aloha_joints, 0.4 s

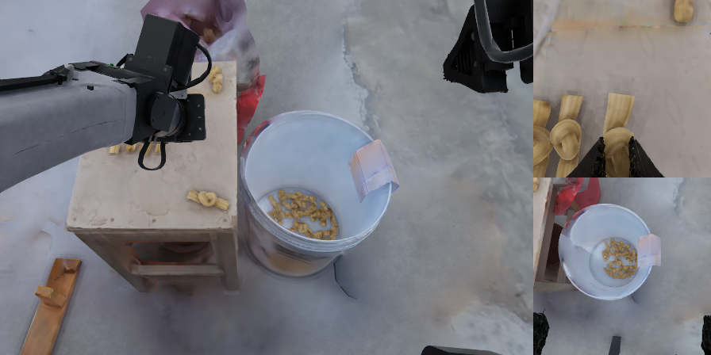R joints -12 77 99 -84 -7 -12, 277 -266 311, 49 3 -87, 3 -100 -1, 94. L joints -25 110 71 -20 -9 -19, 430 57 47, 52 -8 -85, -9 -100 4, 15. Camera 54 0 553, 46 -12 -88, -13 -99 7
[-0.434, 1.922, 1.241, -0.350, -0.149, -0.326, 0.16, -0.217, 1.338, 1.736, -1.469, -0.123, -0.215, 1.00]

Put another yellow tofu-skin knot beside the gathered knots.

[-0.425, 1.989, 1.210, -0.283, -0.190, -0.322, 0.14, -0.217, 1.338, 1.736, -1.469, -0.123, -0.215, 1.00]
